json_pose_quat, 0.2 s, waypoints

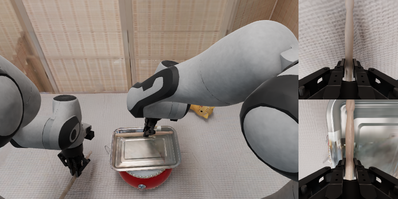R 417 -2 170, -2 26 -97, -100 -2 1, 15. L 302 281 78, -27 8 -96, -35 -94 2, 15. Camera -86 -2 834, 72 -2 -69, -3 -100 -1
{"right": {"position": [0.417, -0.002, 0.170], "rotation": [0.087, -0.707, 0.695, 0.097], "gripper": 0.015}, "left": {"position": [0.302, 0.281, 0.078], "rotation": [0.017, -0.974, 0.176, 0.144], "gripper": 0.015}}

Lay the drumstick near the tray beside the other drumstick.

{"right": {"position": [0.414, 0.000, 0.167], "rotation": [0.090, -0.708, 0.694, 0.094], "gripper": 0.030}, "left": {"position": [0.297, 0.278, 0.141], "rotation": [0.028, -0.963, 0.235, 0.130], "gripper": 0.000}}
